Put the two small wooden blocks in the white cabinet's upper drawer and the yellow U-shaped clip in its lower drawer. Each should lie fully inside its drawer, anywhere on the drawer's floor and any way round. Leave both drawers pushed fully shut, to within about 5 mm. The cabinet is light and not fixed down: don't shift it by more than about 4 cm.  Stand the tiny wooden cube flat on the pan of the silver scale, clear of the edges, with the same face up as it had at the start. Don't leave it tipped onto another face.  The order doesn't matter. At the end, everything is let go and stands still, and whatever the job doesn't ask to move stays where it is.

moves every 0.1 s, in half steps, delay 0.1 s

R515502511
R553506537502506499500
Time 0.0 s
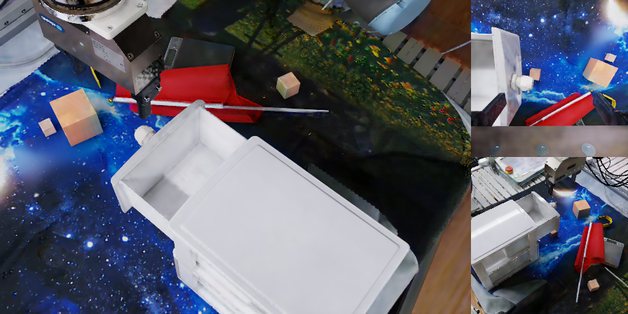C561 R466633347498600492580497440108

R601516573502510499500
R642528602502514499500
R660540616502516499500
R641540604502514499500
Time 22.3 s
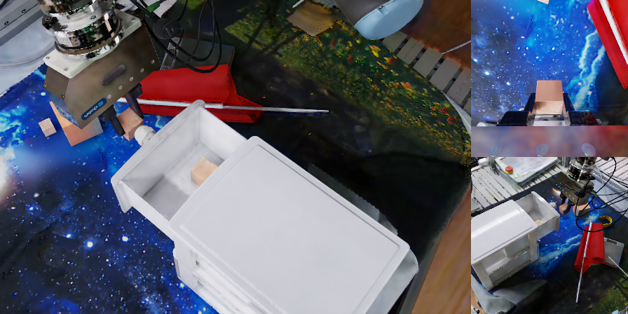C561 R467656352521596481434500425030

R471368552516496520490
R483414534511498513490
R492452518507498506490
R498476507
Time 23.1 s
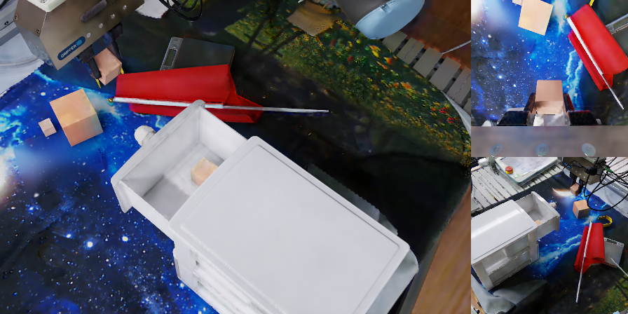C561 R462637360511599491435500424030

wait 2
R511500479
R536494426503500503490
R575486360507500506490
R617478303508498510490
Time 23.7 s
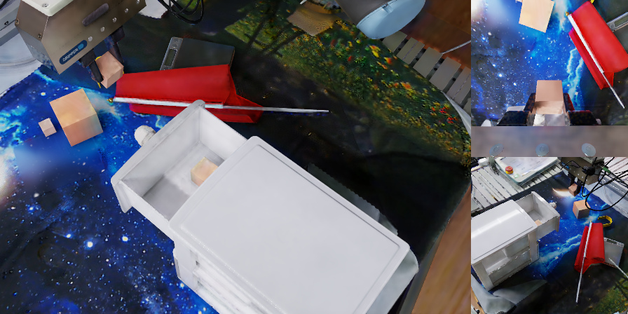C561 R464636357511599491435501424030

R604482329507498508490
R621480325506498510490
R608484358505498509490
R581488398503500507490
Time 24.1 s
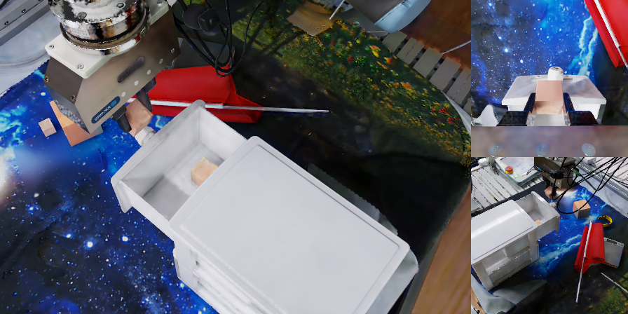C561 R476634336508600495436501423030

R554492434
R529496465
R512498482
R505500492
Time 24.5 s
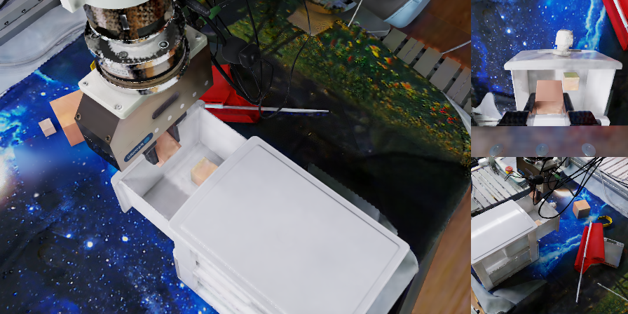C561 R484633326505600496436500423030

hold
hold
hold
R497500503
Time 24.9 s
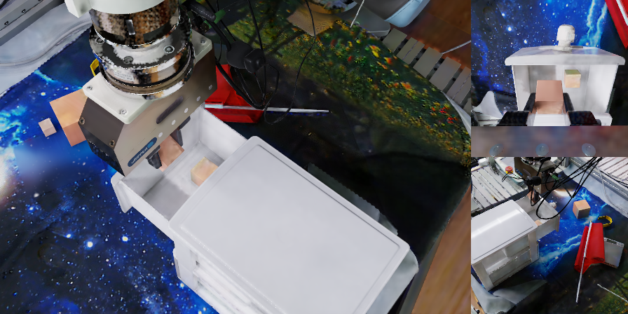C561 R485633325505600496436500423030

R497500503
R497500503
hold
hold
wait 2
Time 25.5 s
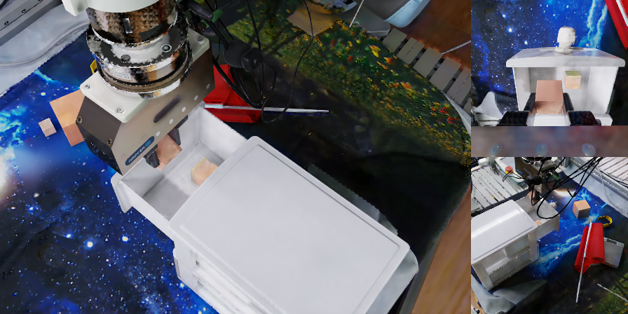C561 R484633325505600496436500423030

hold
R504512499
R504522499
R504532499
R503538497
R503542497
R503544497
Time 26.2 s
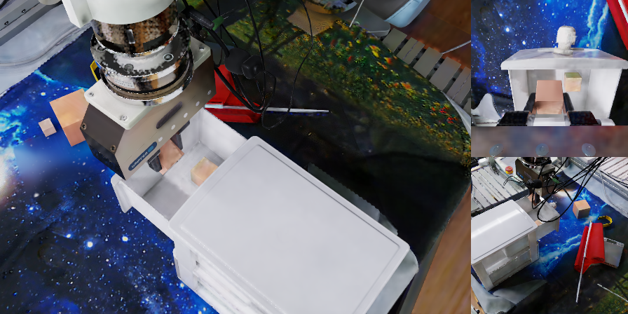C561 R485637325505600496436500423030

R503546497
R503546497
R503546497
R502546495
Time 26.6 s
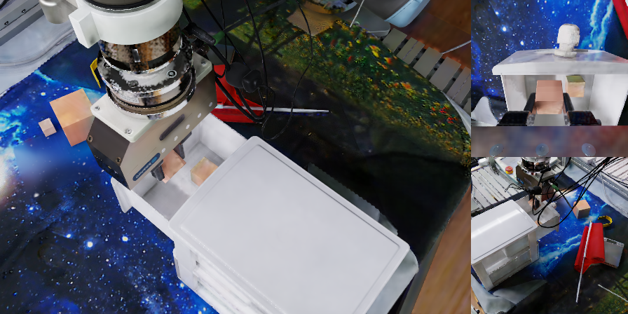C561 R485642325505600496436500423030

R502548495
R502548495
R502550495
R503550497
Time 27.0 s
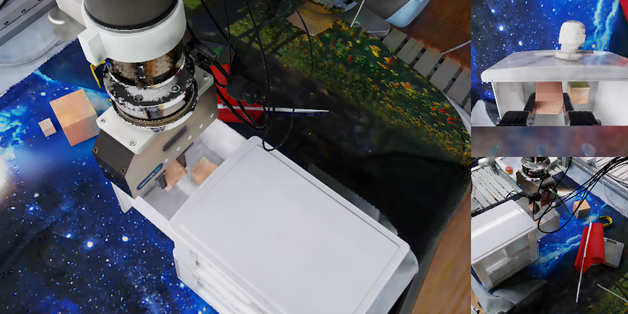C561 R485648325505600496436500423030

R503550497
R503550497
R503544497
R503538497
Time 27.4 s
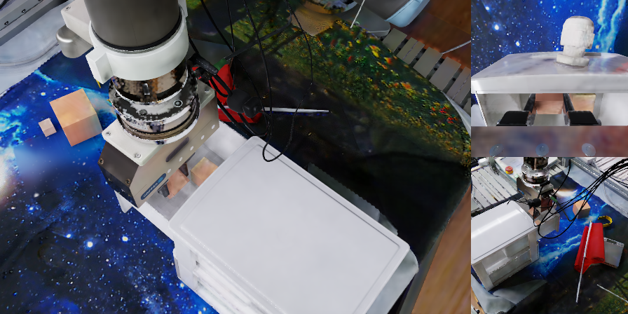C561 R486653325505600496436500423030

R503528497500500500514
R501518497500500500512
R501512497500500500509
R501506497
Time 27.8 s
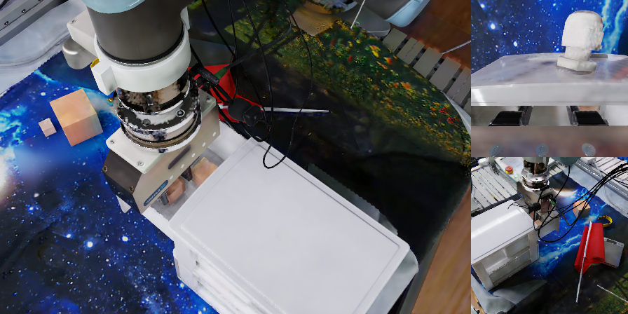C561 R486657324505600496436500423040

R501504497
hold
R499490498
R497478499
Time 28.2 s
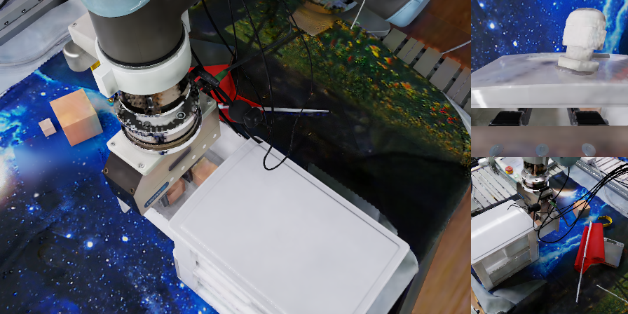C561 R486657324505600496436500423040

R498464501
R496456501
R496450501
R496446501
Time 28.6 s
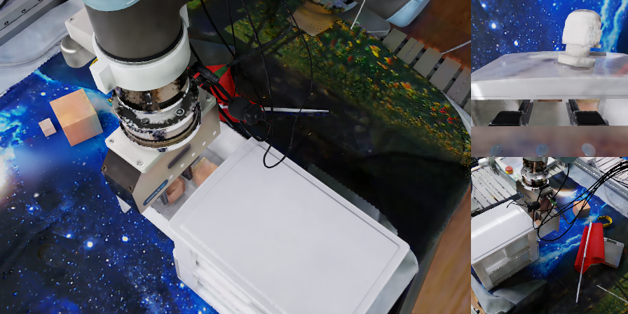C561 R486655324505600496436500423040

R494444502
R495444504
R495444504
R495444504
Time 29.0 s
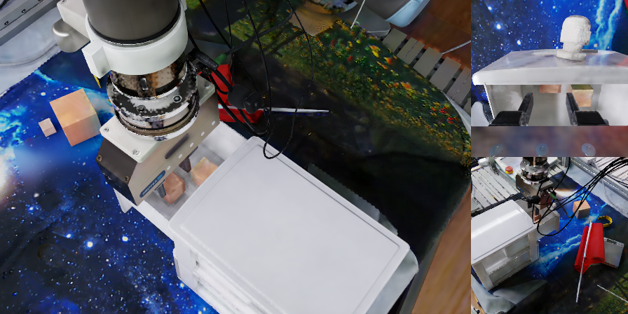C561 R486649324505600496436500423040

R495444504
R495444504
R497454503
R497466503
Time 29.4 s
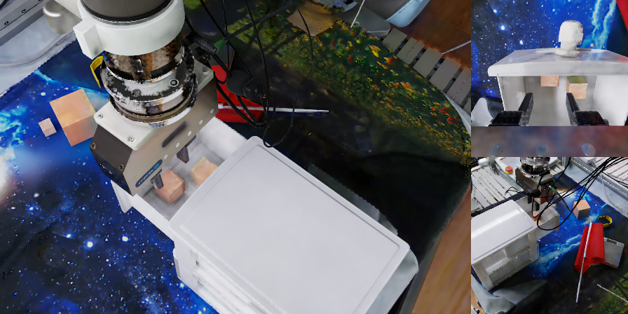C561 R485643324505600496436500423040

R499478503
R498486501
R498490501
R498492501
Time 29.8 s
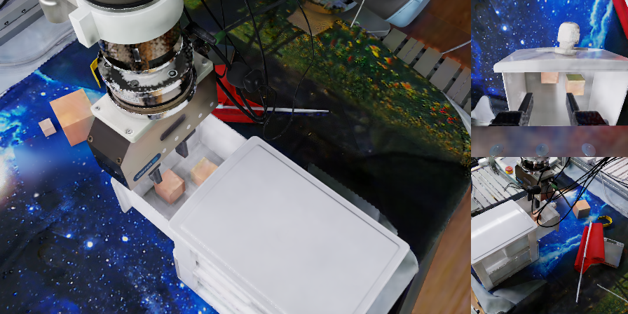C561 R485641325505600496436500423040

R498494501
hold
hold
hold
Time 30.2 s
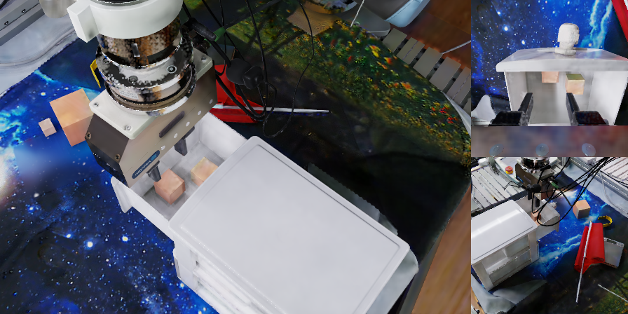C561 R485640325505600496436500423040

hold
hold
R495502510498500494516
R490500519495500491516
R485498527491500487511
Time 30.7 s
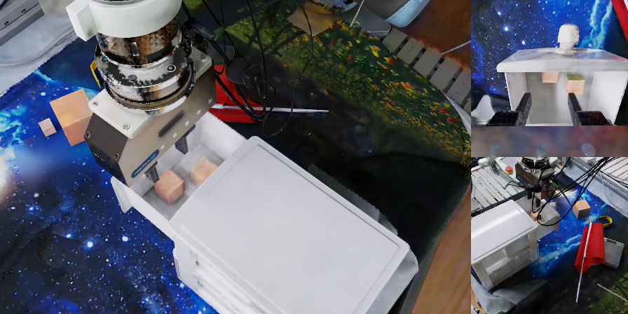C561 R485640325505600495436500423049

R483498534488500485500
R480496538487500483500
R481496539487500483500
R479496540487500483500
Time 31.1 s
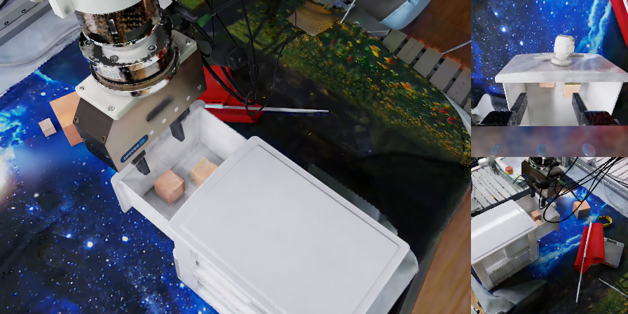C561 R483639329511599491436500423055

R479496540487500483500
R479496540485500482500
R481496539485500482500
R480500538484500480500
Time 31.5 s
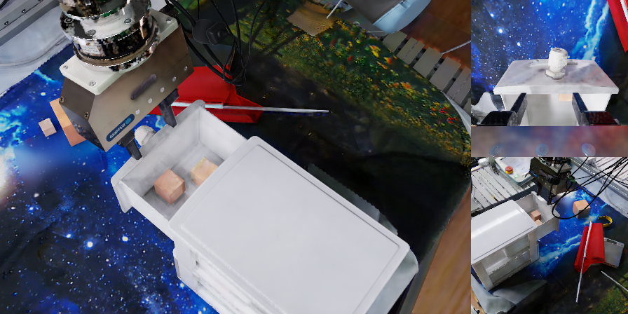C561 R480638333518597485436500423055

R482506537483500479500
R486518529483500479500
R490528523483500479500
R495536515483500479500
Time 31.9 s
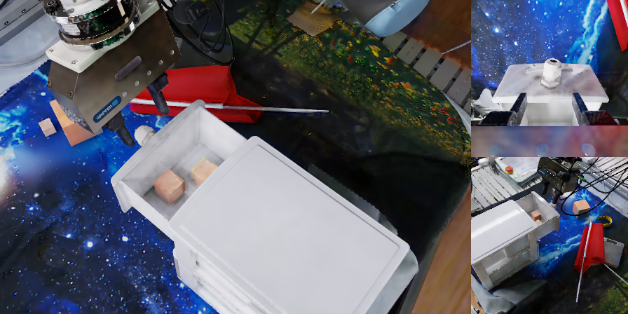C561 R478639338526594479436500423055

R500542506483500479500
R509540496485500482500
R518534486487500483500
R524524480489500487500
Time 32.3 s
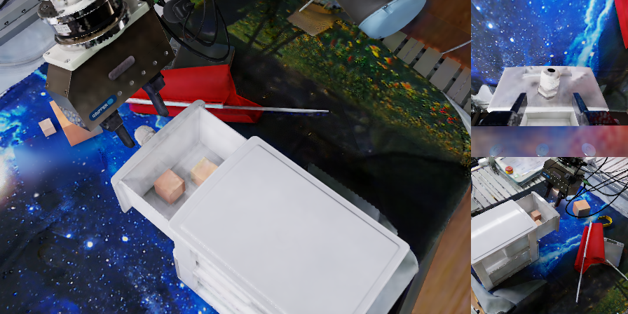C561 R478643339533590472436500423055

R531516475491500488500
R534510472494500490500
R536506471495500491500
R537506469495500493500
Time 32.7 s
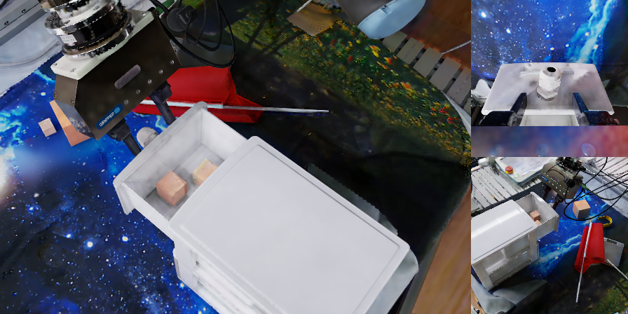C561 R481645336538587469436500423055

R537504469495500493500
R539504468495500493500
R539502468495500493500
R540502470495500493500
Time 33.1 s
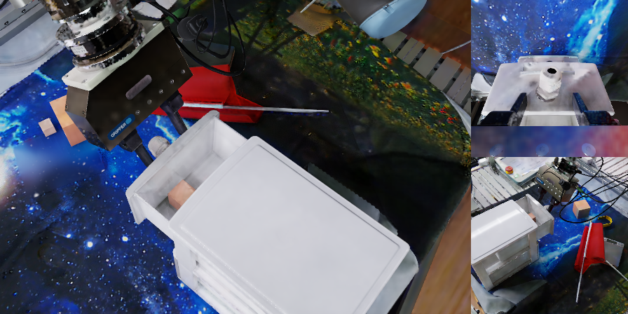C561 R484645333540586467436500423055

R540502470495500493500
R540500470495500493500
R540500470495500493500
R539500468496500495500
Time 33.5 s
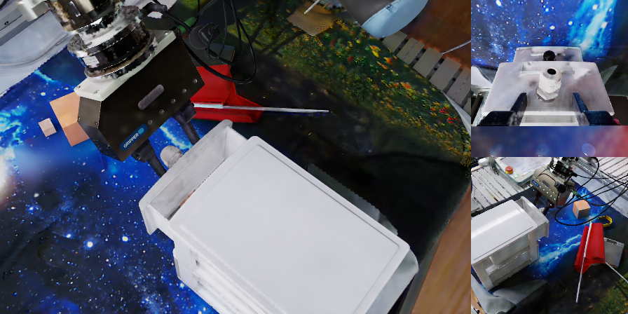C561 R489645329542584465436500423055

R539500468496500495500
R537500469
R536500471
R529502476
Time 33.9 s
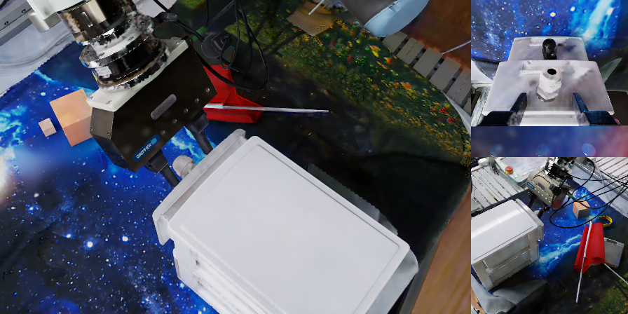C561 R494645325544582464436500423055

R526502479
R525502482
R521502483
R520500486
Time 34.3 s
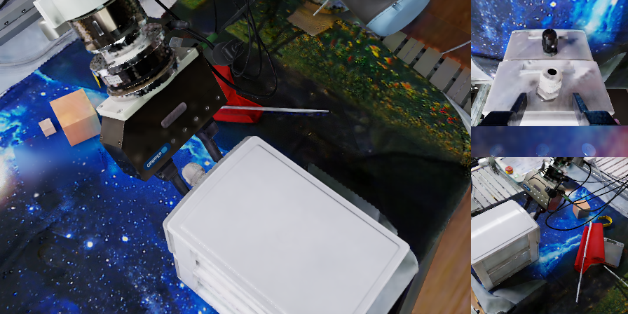C561 R497645323544582463436500423055

R515500490
R513500491
R506492498
R497484503
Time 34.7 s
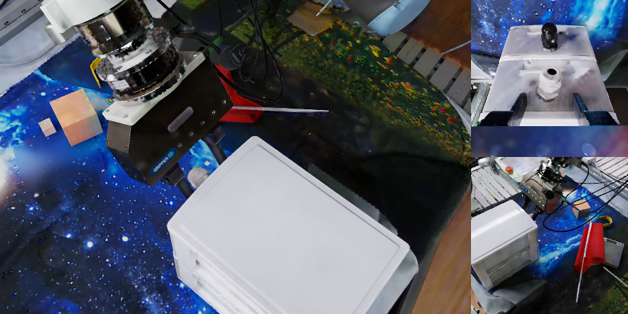C561 R498645321544582463436500423055

R492476507
R485470512
R485468517
R486466520499500498500
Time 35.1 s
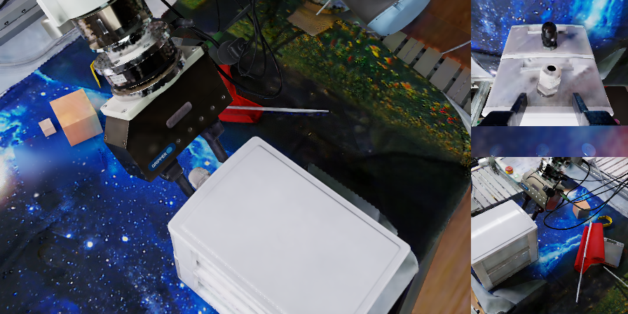C561 R498643322544582463436500423055

R489474517
R494482511
R496490506
R499494503
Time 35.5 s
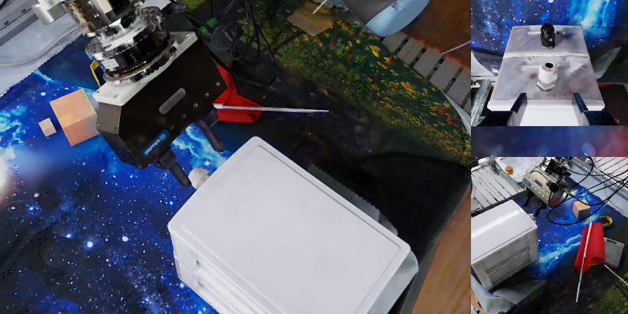C561 R496640324545582463436500423055

hold
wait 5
R492534501497500499500
R475606507497500497500
R466678517493500494500
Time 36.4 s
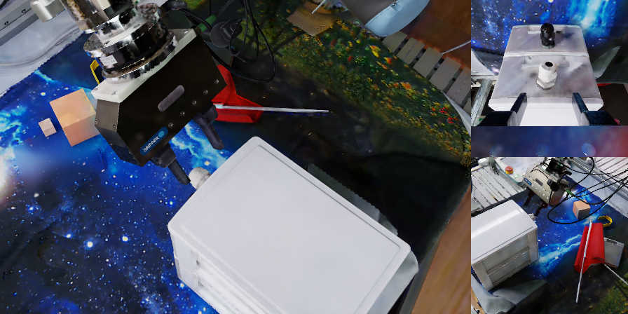C561 R496640324545581463436500423055

R468696523495500493500
R477658519495500493500
R489606515
R495560510
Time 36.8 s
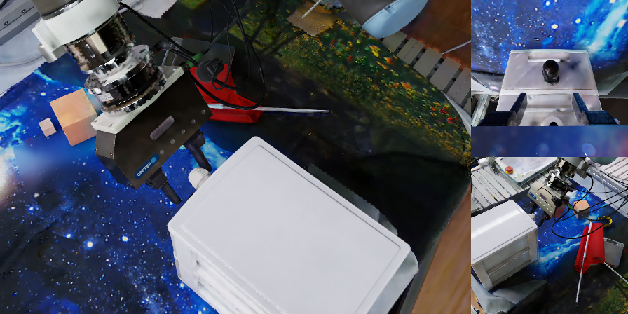C561 R492659326547579461436500423055

R500532504
R501518502
R501510502
R500504500
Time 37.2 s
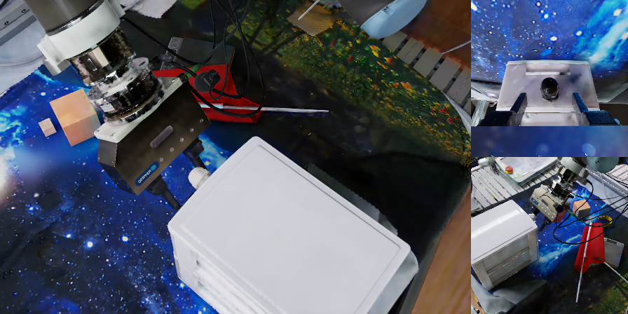C561 R492665327547579460436500423055

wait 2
R500496500
R500494500
R500496500
R500496500
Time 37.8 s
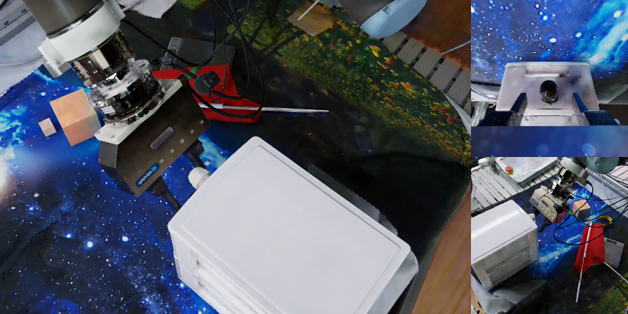C561 R492666327548578461436500423055

hold
hold
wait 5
R503508497500500500493
R508514493500500500493
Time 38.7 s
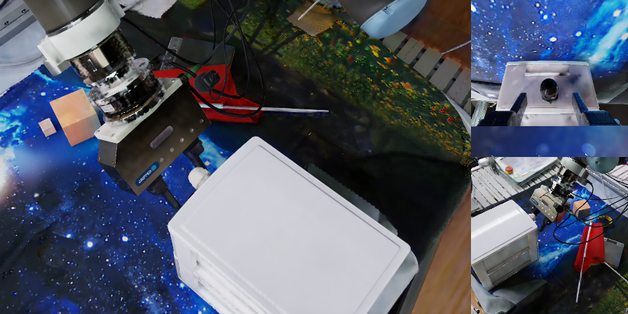C561 R492665327548579461436500423055

R512522491500500500495
R513526491
R515528488
R517530487
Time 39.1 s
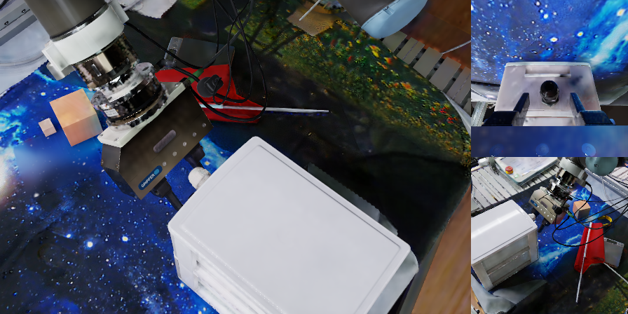C561 R493667326547579460436500423049

R515526488
R515524488
R510518492502500499465
R507514495502500499465
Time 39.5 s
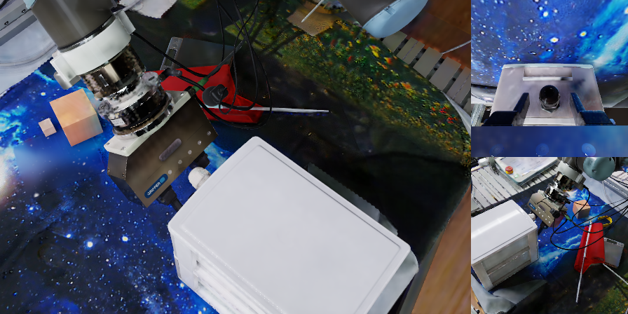C561 R494670325547579460436499423049

R506510498502500499476
R502508499500500500491
R501508502500500500490
R501506502500500500490
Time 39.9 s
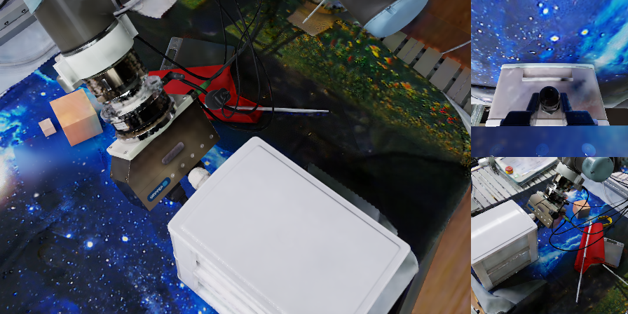C561 R495670324547579461436500423025

R500500500
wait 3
R497500503
R492500507
R483500513
R475500518
R470500522
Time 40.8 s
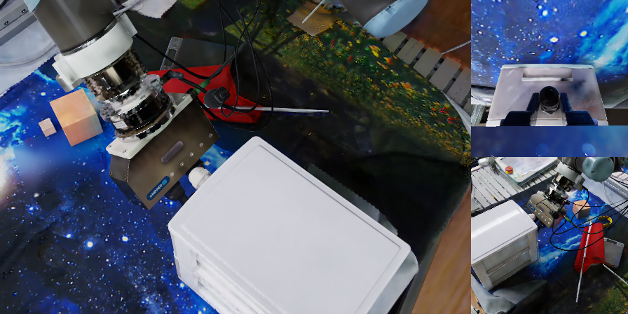C561 R494670325547579461436500423025

R467500526
R465500526
R463500527
R463502527
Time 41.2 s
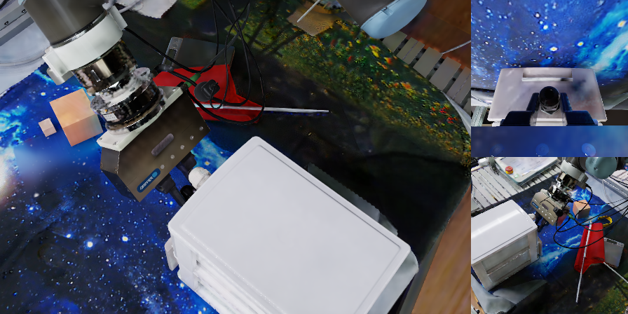C561 R491670328547579461436500423025

R462502530
R462502530
R462500530
R462500530
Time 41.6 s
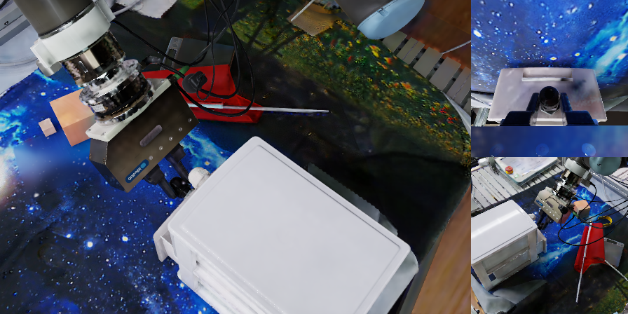C561 R487670331547579461436500423025

R463500527
R463500527
R463500527
R463500527
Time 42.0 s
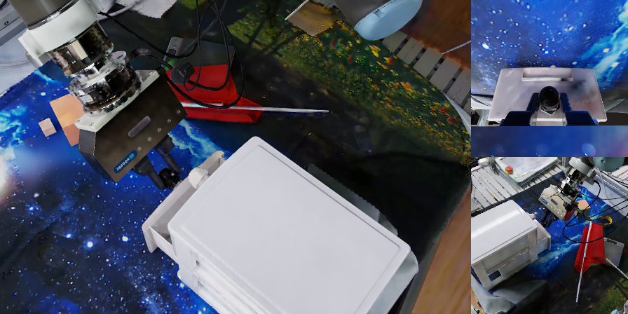C561 R483670335547579461436500423025

R464500529
R462502530
R462502530
R470502522
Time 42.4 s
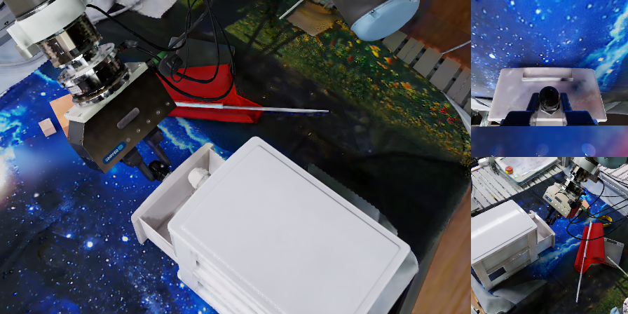C561 R479670338547579461436500423025

R472500522
R473500519
R477500518
R477500518
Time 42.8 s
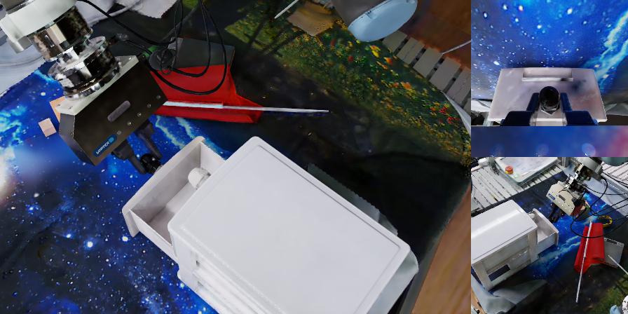C561 R475670341547579461436500423025

R477502518
R477502518
R482502514
R482500514
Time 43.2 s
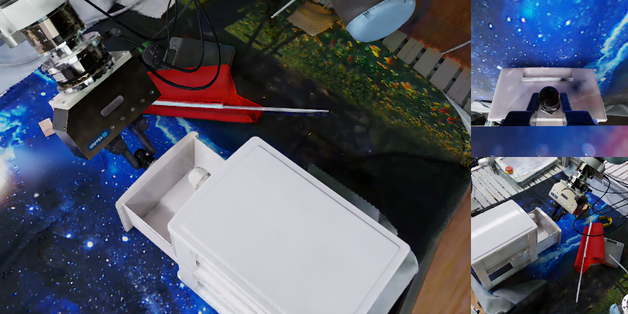C561 R473670343547579461436500423025

R483500511
R483500511
R485500510
R487502509
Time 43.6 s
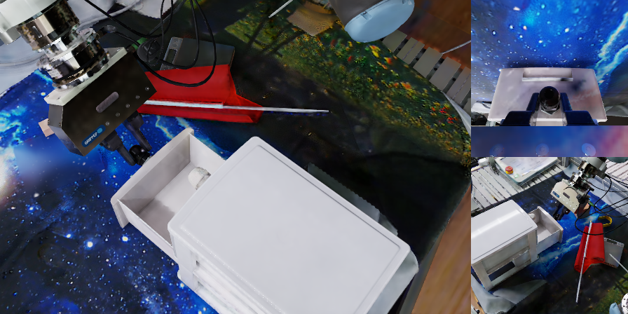C561 R471670344547579461436500423025

R490502506500500500530
R493502503500500500530
R494502502500500500524
R496502501500500500506
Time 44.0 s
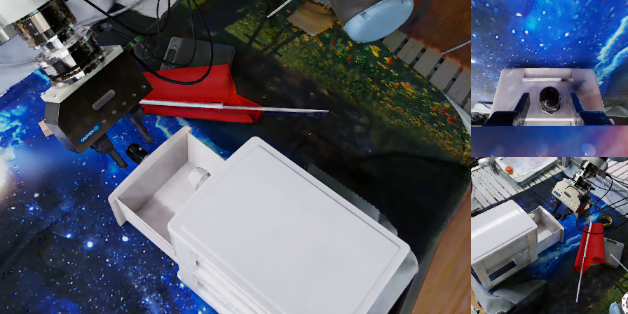C561 R470670345547579461436500423051

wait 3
R495492504
R490484508
R489478511503504503519
R487476511507506506519
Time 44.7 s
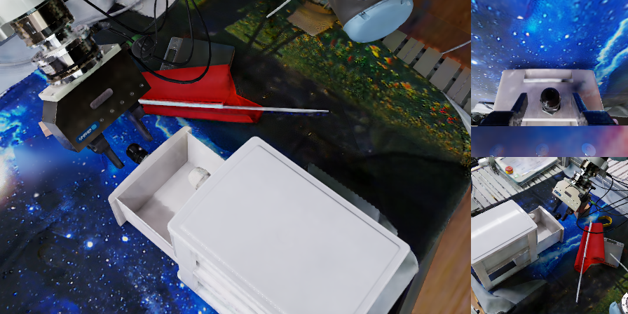C561 R469670346547579461436500423057

R491480510507506506512
R492484507507504506500
R495490504504502505500
R498492501
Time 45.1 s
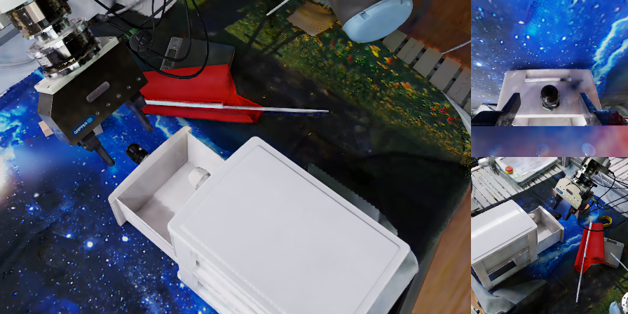C561 R467668347545581462435501424072

R500494500
R501494497
R501496497
hold
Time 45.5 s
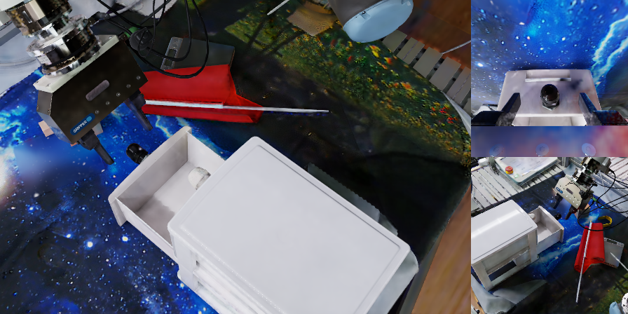C561 R467667347544582463435501424072

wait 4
R488504524503504503500
R458508585516510513500
R419512664532522526500
R392514737544532537500
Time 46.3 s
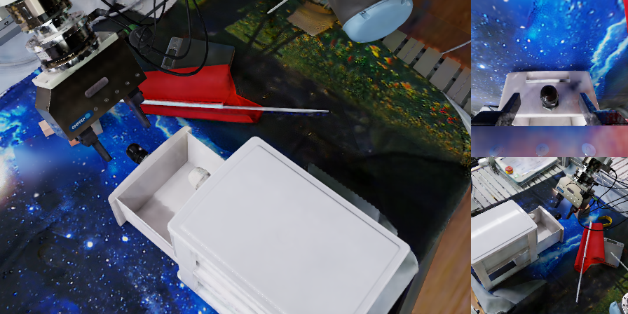C561 R465667350541583464433500425072

R407510705538528532500
R411504719541530534500
R432500685536526527500
R452500636527520520500
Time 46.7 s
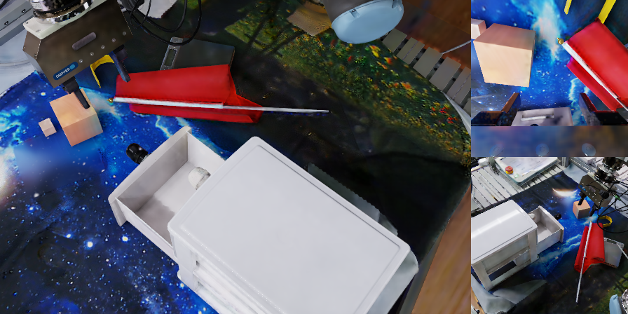C561 R454668375525593474425502434072

R470500589518512512500
R485500551508508505500
R493500526505504502500
R499502513
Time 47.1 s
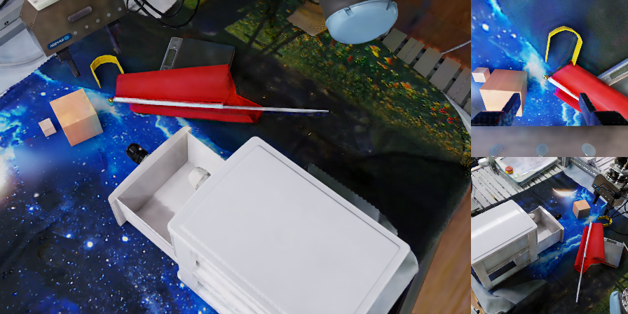C561 R449668388517597481421502439072

R500502506
hold
hold
hold
